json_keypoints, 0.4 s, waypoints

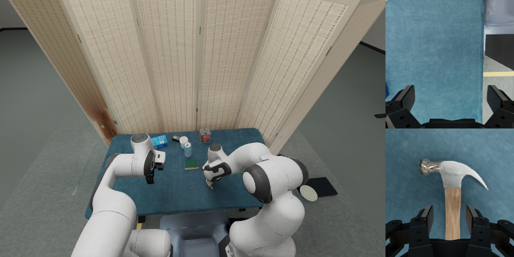R 414 -142 58, -9 -8 -99, 77 63 -12, 40. L 328 243 297, -2 0 -100, -100 2 2, 85. Camera -87 42 1128, 68 -3 -73, -4 -100 1
{"right": {"points": [425.3, -132.4, 177.0, 391.1, -161.0, 61.6, 437.5, -123.3, 54.2]}, "left": {"points": [330.3, 243.8, 416.7, 275.3, 244.3, 297.8, 380.2, 242.5, 295.6]}}

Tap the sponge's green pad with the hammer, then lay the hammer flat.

{"right": {"points": [424.9, -131.8, 157.6, 390.0, -159.8, 42.1, 437.0, -122.4, 34.8]}}
